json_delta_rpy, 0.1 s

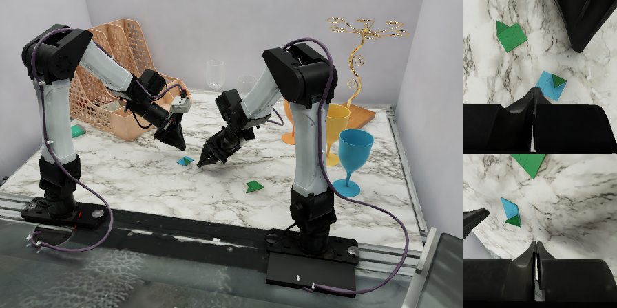R 254 12 29, 28 54 -79, -35 -71 -61, 0. L 305 88 48, 5 -80 -60, -100 -2 -5, 0. Camera -641 -243 687, 81 16 -56, 19 -98 0

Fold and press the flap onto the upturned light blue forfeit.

{"right": {"position": {"x": 0.1, "y": 0.1, "z": -0.7}, "rotation": {"roll": 0.0, "pitch": -0.1, "yaw": 0.0}}}
